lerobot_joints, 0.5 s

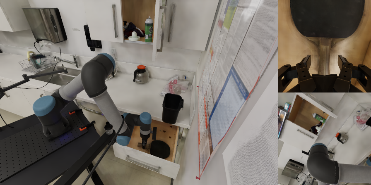R joints -235 -37 106 -158 -90 -2, 446 -398 -123, 0 0 -100, -79 -61 0, 58. Camera 15 -805 770, 55 60 -57, 74 -67 0
{"j1.pos": -234.8, "j2.pos": -37.3, "j3.pos": 105.8, "j4.pos": -158.5, "j5.pos": -89.9, "j6.pos": -2.2, "grip.pos": 68}

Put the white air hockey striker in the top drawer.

{"j1.pos": -233.4, "j2.pos": -55.0, "j3.pos": 111.4, "j4.pos": -148.2, "j5.pos": -87.9, "j6.pos": -6.8, "grip.pos": 68}
